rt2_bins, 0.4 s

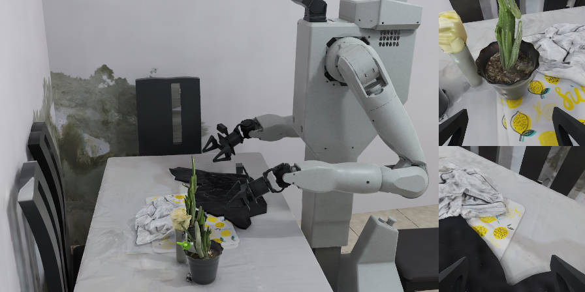R 463 -156 159, 84 39 -39, 49 -85 20, 77. L 440 287 157, 89 -4 -45, -9 -99 -10, 80. Camera 619 1800 914, -9 -93 -34, -100 10 0

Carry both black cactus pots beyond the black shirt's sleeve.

0 139 170 127 105 127 188 59 130 149 128 143 145 107 58
